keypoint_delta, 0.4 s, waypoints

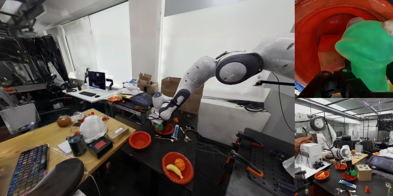R 138 553 709, 18 96 21, -77 0 64, 49. Camera 616, 0 37 93, 100 -1 0

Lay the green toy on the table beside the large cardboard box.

R535446483469501525531501474
